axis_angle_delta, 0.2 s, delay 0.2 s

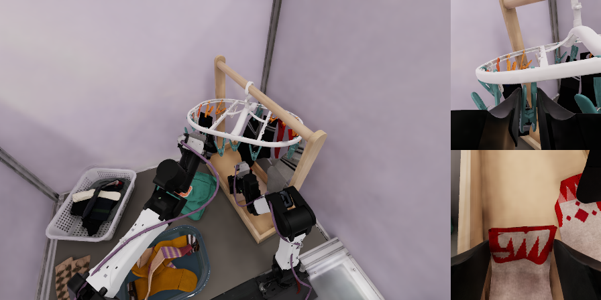R 451 -314 58, 93 -1 -36, -1 -100 0, 71. L 410 -156 468, 70 -64 32, -61 -77 -20, 17. Camera -59 -41 916, 63 -26 -73, -38 -92 0

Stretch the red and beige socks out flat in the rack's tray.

right position: 1.9 -0.3 0.1; rotation: -0.12 -0.84 0.53 4.4; gripper: 6.6
left position: 0.0 0.0 0.0; rotation: 0.33 0.11 0.94 0.1; gripper: 1.2
